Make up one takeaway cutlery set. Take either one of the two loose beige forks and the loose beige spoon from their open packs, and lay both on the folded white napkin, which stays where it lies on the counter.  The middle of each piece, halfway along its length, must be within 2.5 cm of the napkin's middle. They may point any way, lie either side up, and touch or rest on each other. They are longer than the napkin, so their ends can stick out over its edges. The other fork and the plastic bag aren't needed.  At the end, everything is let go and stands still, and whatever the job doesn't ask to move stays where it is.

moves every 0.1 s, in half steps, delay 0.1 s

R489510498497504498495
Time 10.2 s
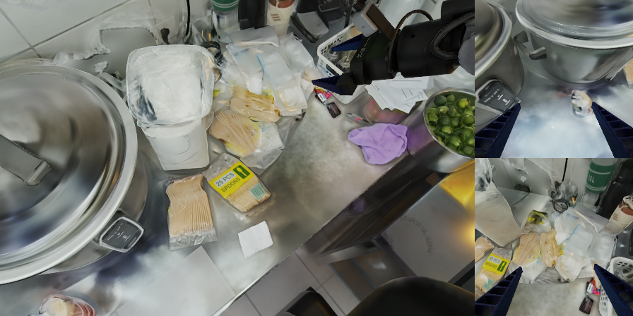C567 R547634360431560540552503585104e628607280 L393631219479558579597501525103e452596116

R482518496494506494495
R460534489492510490483
R445550487488516485486
R424570479482518480473
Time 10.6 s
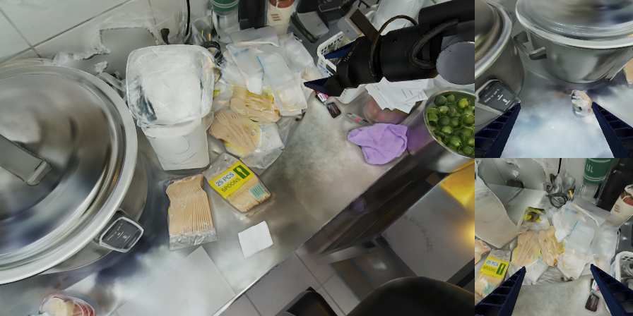C567 R544638360436564542558505581094e628604283 L393631219479558579597501525103e452596116

R415578478480522478479
R413584477479522477469
R413586477477522476479
R414588480479524477469
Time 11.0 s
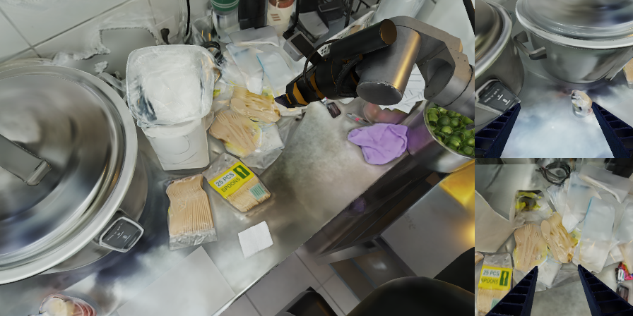C567 R526656356457581540574506567053e611602298 L393631219479558579597501525103e452596116

R417588482479524477479
R432584484479522480484
R444576489483522482494
R464562494486518484500
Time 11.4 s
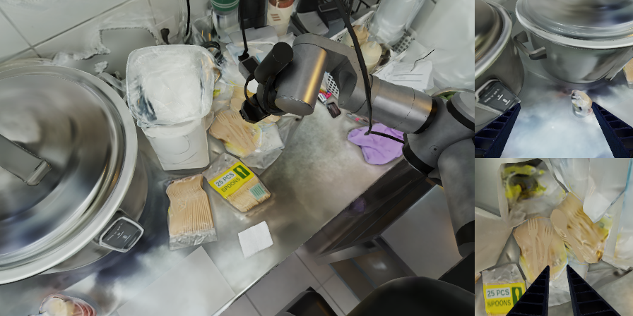C567 R511674352476591533585503553025e585613306 L393631219479558579597501525103e452596116

R474550493488512488500
R488532500494510491500
R492522498496506495500
R499508502
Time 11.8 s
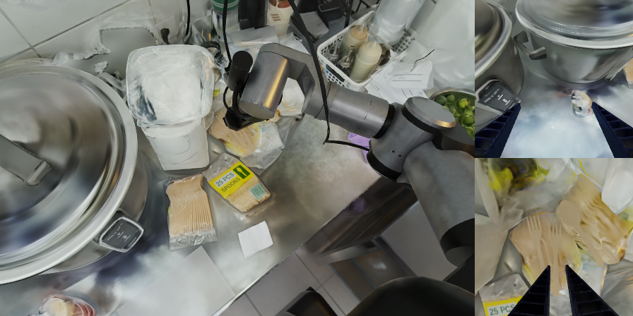C567 R506683351485595529589500546024e572616306 L393631219479558579597501525103e452596116

hold
hold
hold
R499506502
R498510503
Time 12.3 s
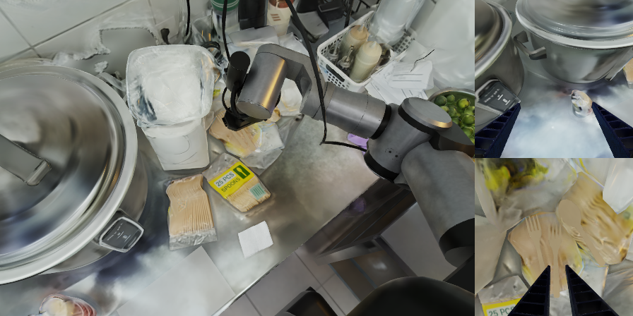C567 R506684351486595528589500545024e571616306 L393631219479558579597501525103e452596116

R498512503
R498512503
R498514503
R499512502
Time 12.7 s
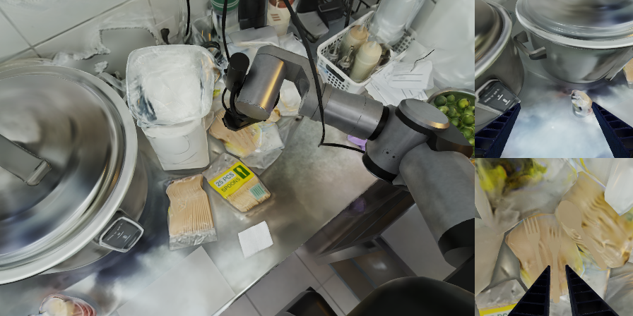C567 R506685352486595528590500545024e570617305 L393631219479558579597501525103e452596116

R499512502498502499500
R500514500
R499512502
R499512502
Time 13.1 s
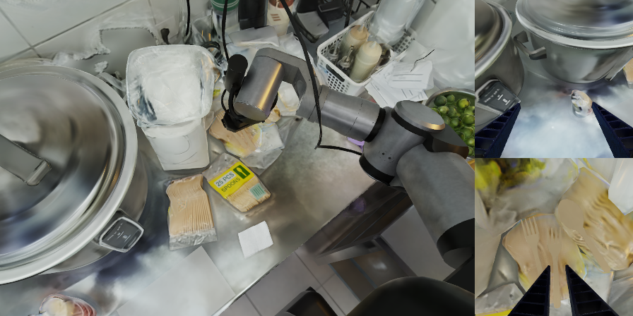C567 R505688352487595528590500544024e569617305 L393631219479558579597501525103e452596116

R500516500
R501512498
R501512498
R500512500
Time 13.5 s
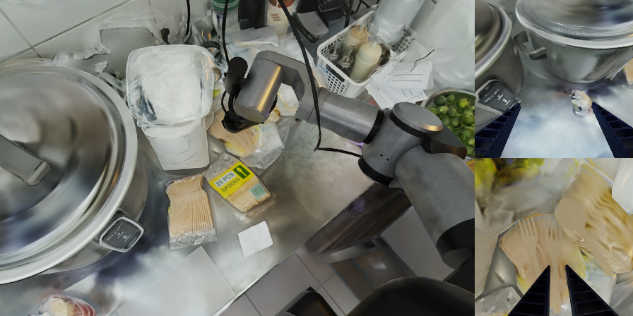C567 R505690353487595528590500544024e569618305 L393631219479558579597501525103e452596116

R501512498
R501512498
R501512498
R500500500
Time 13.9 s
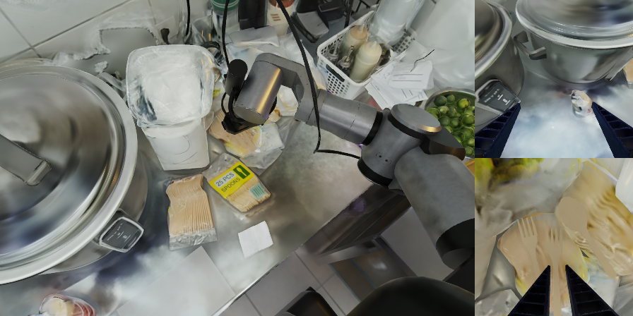C567 R505692353486595528590500544024e568619304 L393631219479558579597501525103e452596116

R500500500
hold
hold
R500502500500500500477
R500502500500500500477
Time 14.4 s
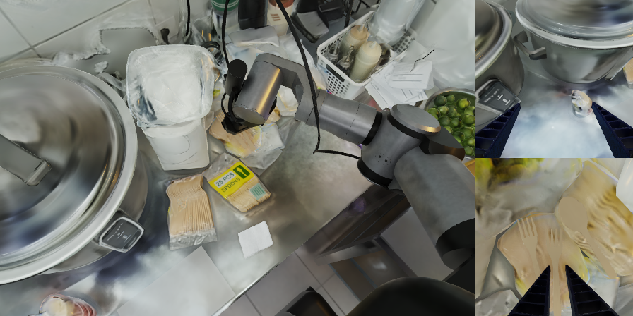C567 R505691353486595528590500544018e568619304 L393631219479558579597501525103e452596116

R503502499500500500489
R503502499500500500493
R503502499500500500493
R503502499500500500493
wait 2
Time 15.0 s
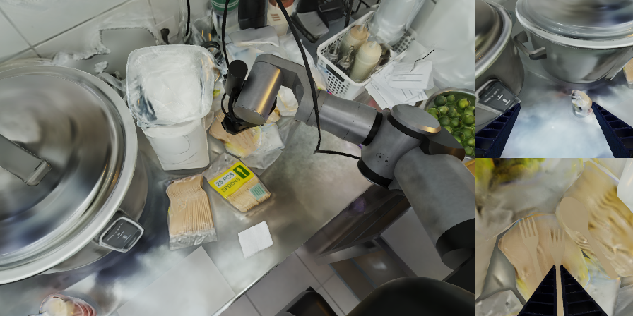C567 R505692353486595528590500544009e569619304 L393631219479558579597501525103e452596116

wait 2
R501486494
R503472488
R503454462
R502440440
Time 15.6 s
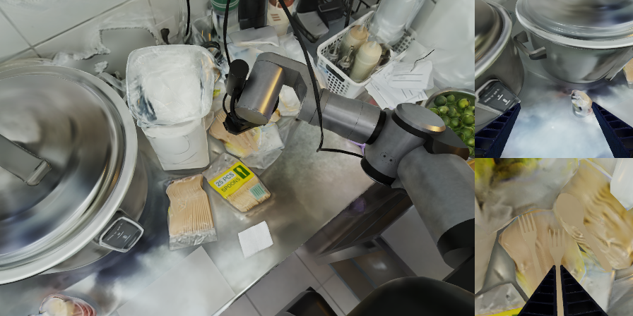C567 R507688350487595528590499543009e571618304 L393631219479558579597501525103e452596116

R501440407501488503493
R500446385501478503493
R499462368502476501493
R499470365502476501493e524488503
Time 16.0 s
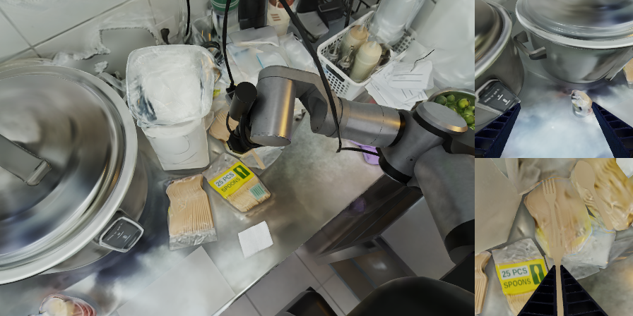C567 R508679334485595527587500549009e578618305 L393631219479558579597501525103e452596116

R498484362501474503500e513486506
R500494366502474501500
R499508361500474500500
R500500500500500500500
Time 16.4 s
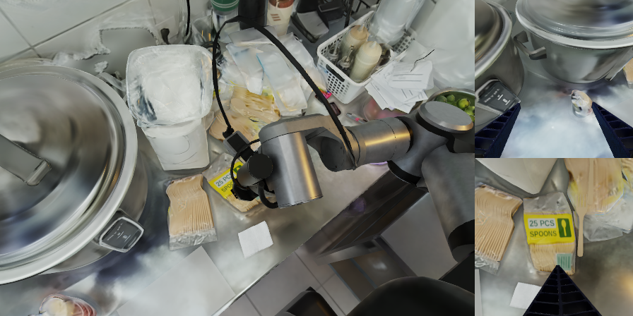C567 R509676303481595524577500563000e581618304 L393631219479558579597501525103e452596116

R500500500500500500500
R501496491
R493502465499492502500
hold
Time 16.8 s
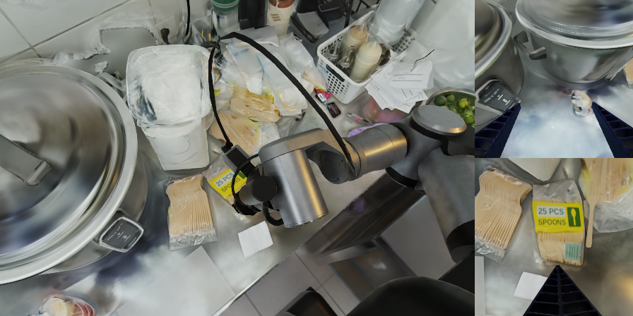C567 R509676300480595524576499565000e580619304 L393631219479558579597501525103e452596116

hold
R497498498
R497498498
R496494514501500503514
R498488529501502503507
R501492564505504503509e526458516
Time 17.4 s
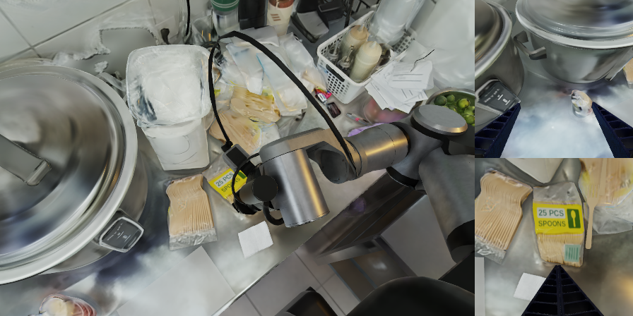C567 R509676301480595525576500565006e581618304 L393631219479558579597501525103e452596116

R500500587507504507500e534456514
R505522599509506505513
R505542595507508507510
R504548573506506506507
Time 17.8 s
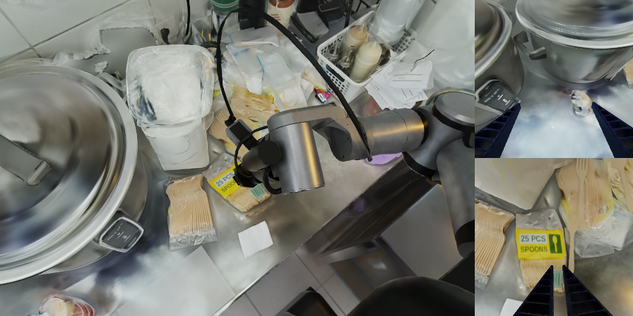C567 R509678318476592530578500563018e586613306 L393631219479558579597501525103e452596116

R507546554505506503500
R504532531
R501522517
R499510509
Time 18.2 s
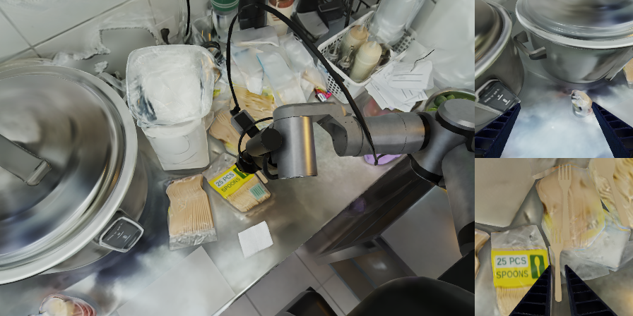C567 R510685328475591534580500560022e589615304 L393631219479558579597501525103e452596116

R500504504
hold
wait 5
R500506500
R500510500498500499500
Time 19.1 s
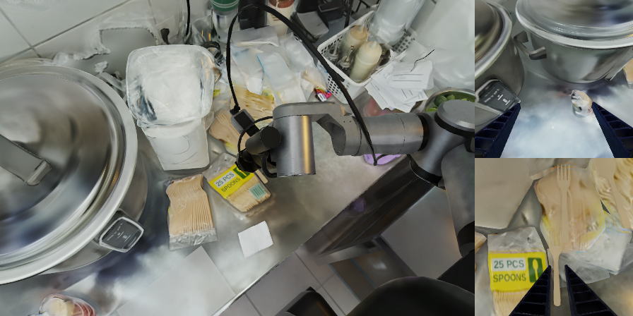C567 R510686329475591533580500560022e589616304 L393631219479558579597501525103e452596116

R501514498
R501514498497502498500
R501514498
R501514498
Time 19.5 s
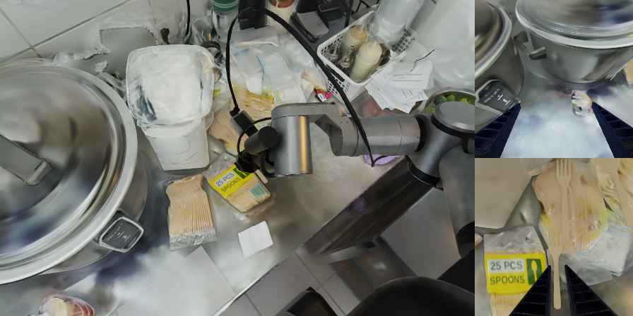C567 R510688329476591532580500560022e588617304 L393631219479558579597501525103e452596116

R500514500
R501516498498500499500
R501514498
R500510500
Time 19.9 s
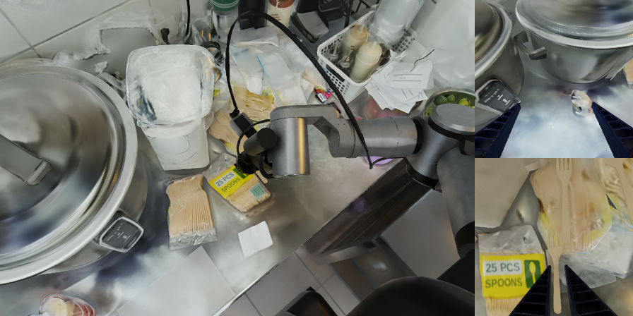C567 R510691329476592532580500560022e588618303 L393631219479558579597501525103e452596116

R500508500
R500506500
R501508498
R501508498
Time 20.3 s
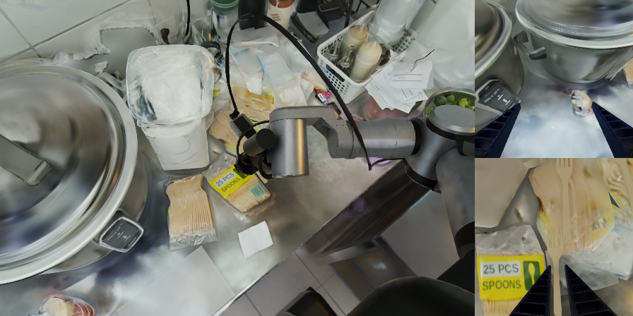C567 R510692329476592532580500560022e588618303 L393631219479558579597501525103e452596116

R501508498
R500504500500500500478
R500502500500500500478
R501502498500500500490
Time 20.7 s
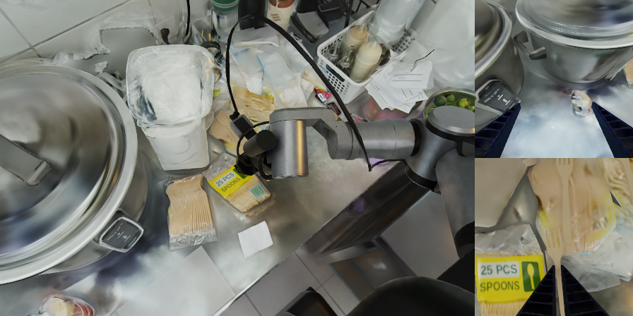C567 R510694329476592532580500560010e588619303 L393631219479558579597501525103e452596116

R501502498500500500492
R498500499500500500492
R498500499500500500492
hold
hold
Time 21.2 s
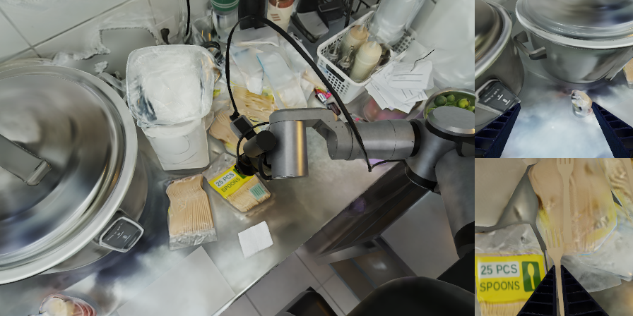C567 R510694329476592532580500560010e588619303 L393631219479558579597501525103e452596116

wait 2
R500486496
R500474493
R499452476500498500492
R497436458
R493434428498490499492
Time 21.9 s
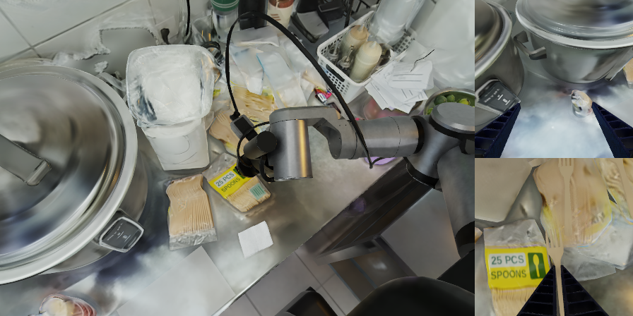C567 R510688325477592531580500559010e587617304 L393631219479558579597501525103e452596116

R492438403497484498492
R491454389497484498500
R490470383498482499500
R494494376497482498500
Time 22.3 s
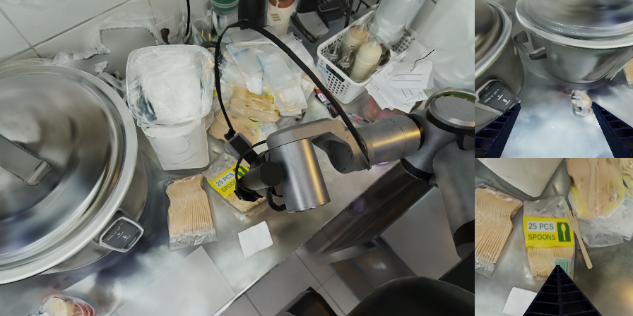C567 R509677309477593528576500565000e585615305 L393631219479558579597501525103e452596116

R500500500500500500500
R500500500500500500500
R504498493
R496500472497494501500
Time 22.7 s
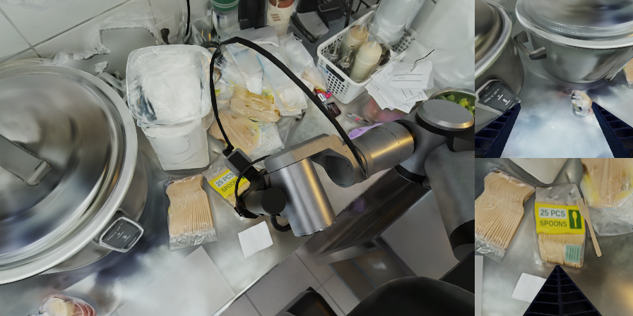C567 R509677298476594526573499568000e582617305 L393631219479558579597501525103e452596116

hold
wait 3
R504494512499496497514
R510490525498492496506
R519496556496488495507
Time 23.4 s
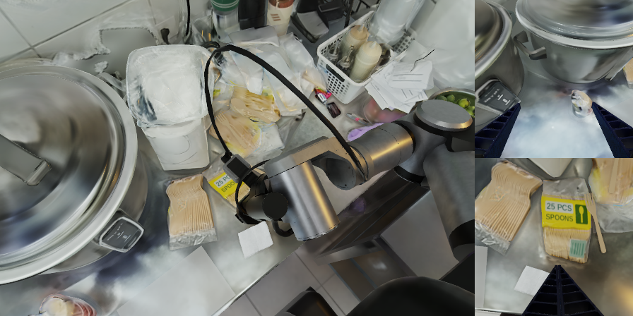C567 R509676297477594524570499571005e582616305 L393631219479558579597501525103e452596116

R527504578494482491500e544446513
R532528585491482488511e535460508
R528546583491480488508
R527552559492486490505
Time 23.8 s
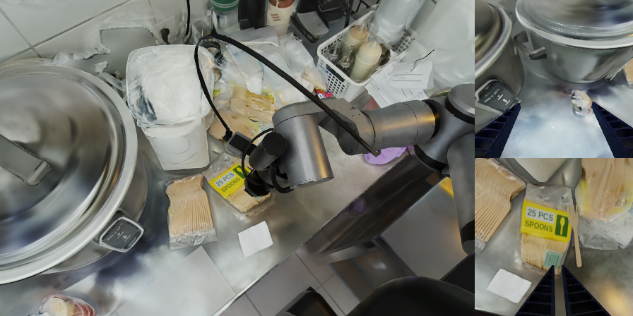C567 R513677310479596517560499580012e588609307 L393631219479558579597501525103e452596116

R522546544494490491500
R513534525495492492500
R507522516
R500510504
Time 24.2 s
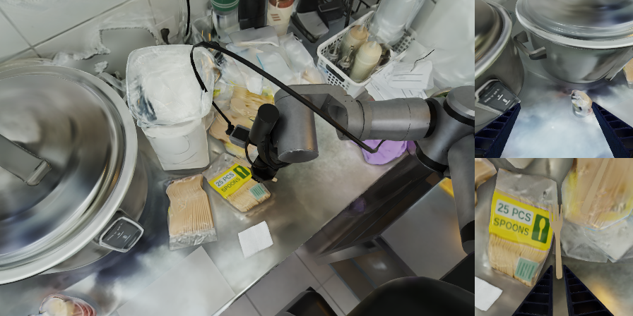C567 R518687320484598511552499586017e589610306 L393631219479558579597501525103e452596116

R500504500
hold
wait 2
R501508498497498501500
R503512499493496503500
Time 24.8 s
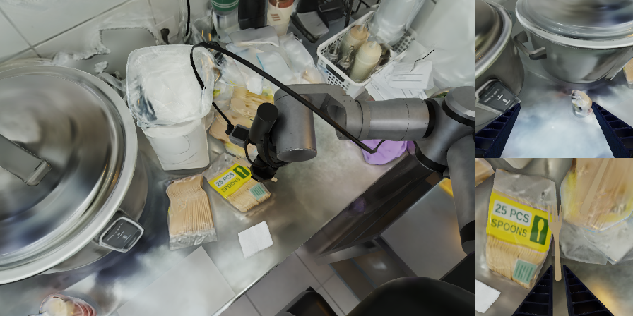C567 R518687320484598511551499586017e589610306 L393631219479558579597501525103e452596116

R503512499493498503500
R503510502
R503510499496500502500
R503510499
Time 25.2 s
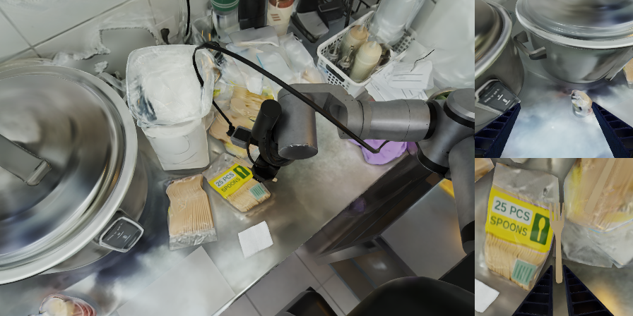C567 R518690319482598506550503587017e590611306 L393631219479558579597501525103e452596116

R503510502
R501512503497500501500
R502510501
R503510499
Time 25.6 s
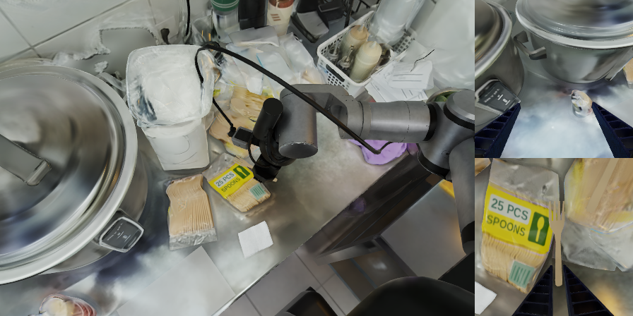C567 R518692320482598505549505587017e590611305 L393631219479558579597501525103e452596116

R501512498
R500512500
R500510500
R500510500
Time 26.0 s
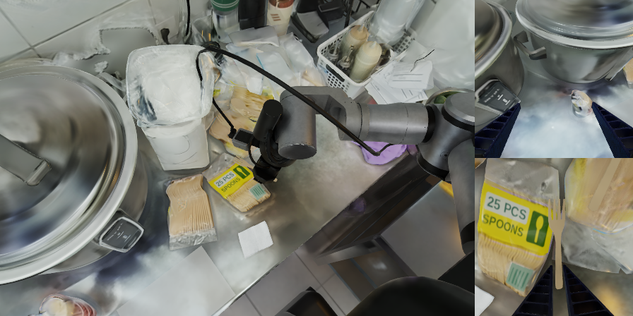C567 R519694319482598504550506587017e590612305 L393631219479558579597501525103e452596116

R500512500
R500512500
R500500500
R500500500
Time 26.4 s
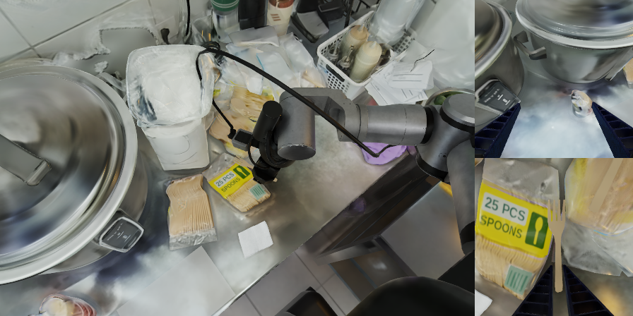C567 R518695320481598504549506587017e590613305 L393631219479558579597501525103e452596116

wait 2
R501502498500500500495
R501502498500500500495
R501500498500500500494
R501500498500500500495
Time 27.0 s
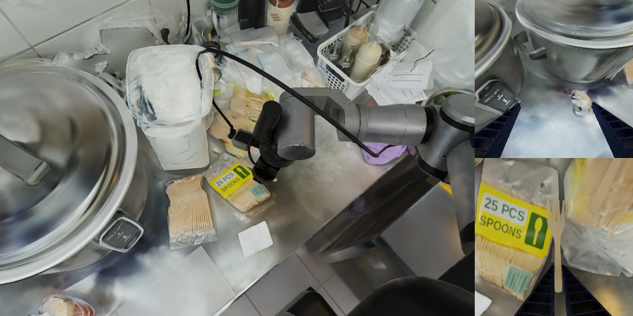C567 R518695320481598505550505587013e590613305 L393631219479558579597501525103e452596116

R500500500500500500495
R500500500500500500495
R500500500500500500495
R500500500500500500495
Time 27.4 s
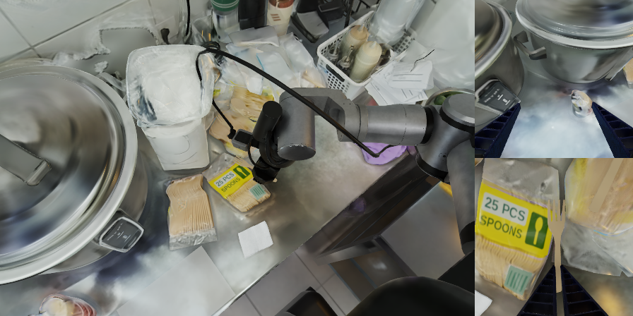C567 R518695320481598504549505587009e590613305 L393631219479558579597501525103e452596116

R500500500500500500506
hold
hold
hold
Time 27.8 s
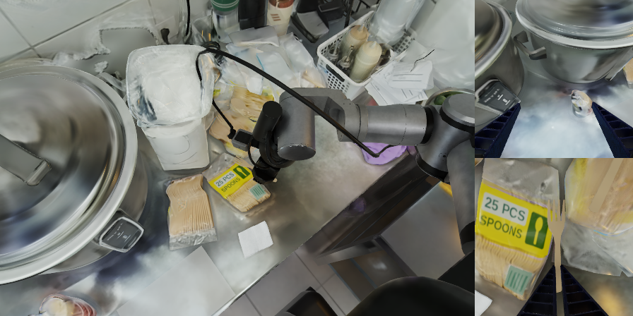C567 R518695319481598504549506587009e590613305 L393631219479558579597501525103e452596116

R500496500
R501490498
R501484498
R503480499
R500486500
R499494502
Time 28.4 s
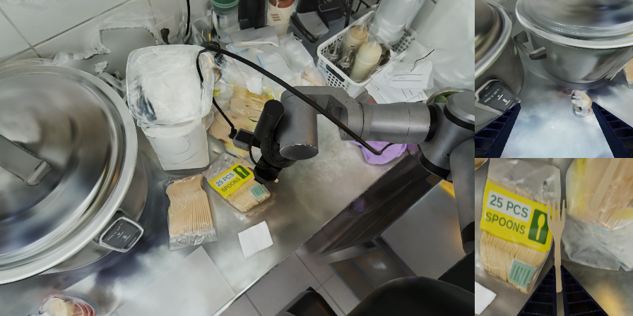C567 R519693319482598504550506587009e591612305 L393631219479558579597501525103e452596116

R499496502
R499496502
R498496503
R498496503
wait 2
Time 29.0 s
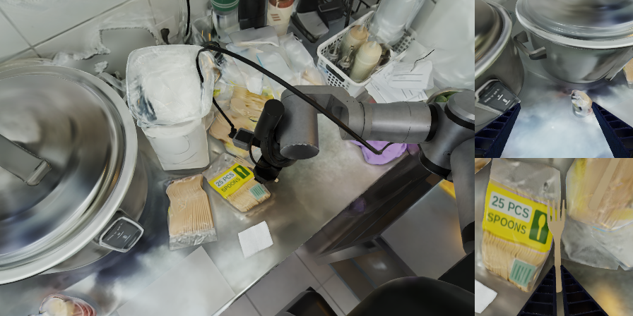C567 R519692319481598504549506587009e591611305 L393631219479558579597501525103e452596116

hold
R504494493
R507488485
R510482464
R512478446500502500500
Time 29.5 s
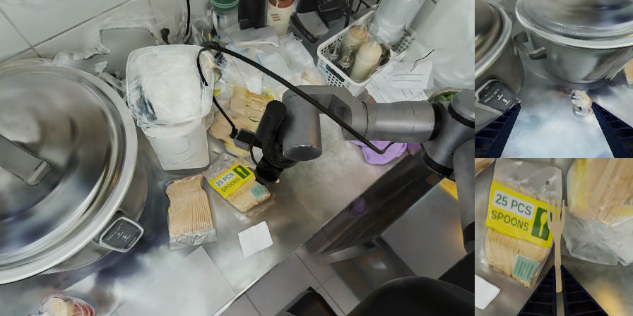C567 R519691318481598505550505587010e592611305 L393631219479558579597501525103e452596116

R509484433501504498500
R502490428503506499500
R500496434
R497500432501502498500
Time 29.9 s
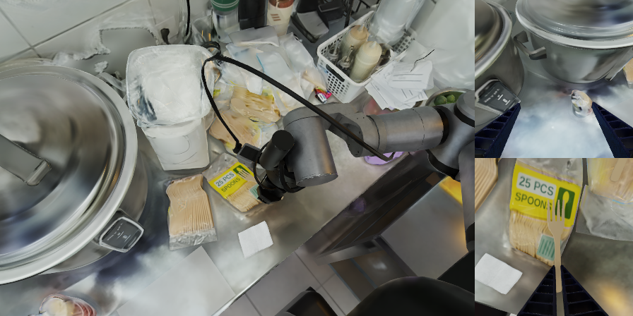C567 R521687306482598507554504584009e594610305 L393631219479558579597501525103e452596116

R495502429502506497500
R490502433
R491502435500502500500
R488504432501506498500
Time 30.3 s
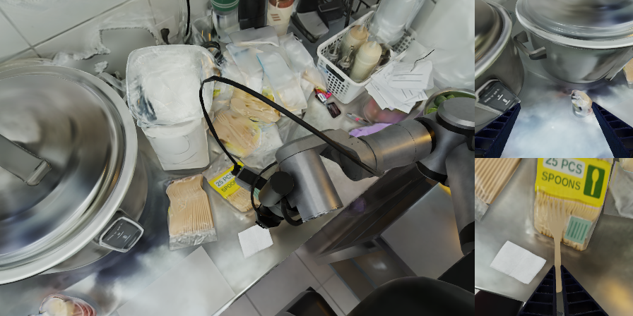C567 R520687292484598509558502582009e589615304 L393631219479558579597501525103e452596116

R487504433501504498500
R487504445500502500500
R491504454500502500500
R492504460501502498500e463496507
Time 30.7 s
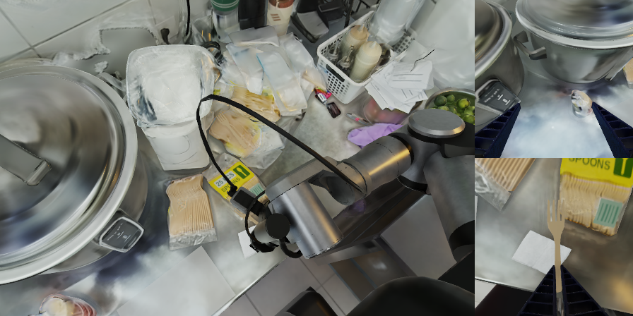C567 R517688280485598510561501579010e582621303 L393631219479558579597501525103e452596116

R494502468e465484511
R494502475502500501500
R495502478
R495502481e477488507
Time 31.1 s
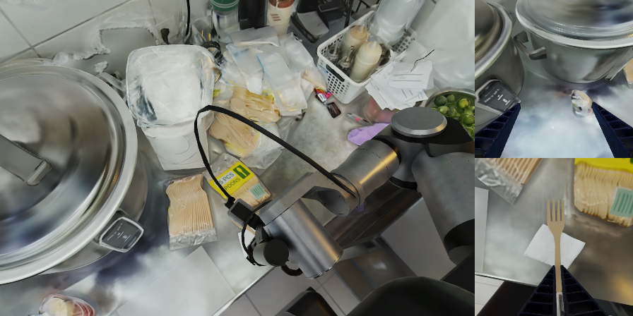C567 R516688274485598512563500578010e576620304 L393631219479558579597501525103e452596116

R496502483e475480510
R497502486501500498500
R498502485
R498502485
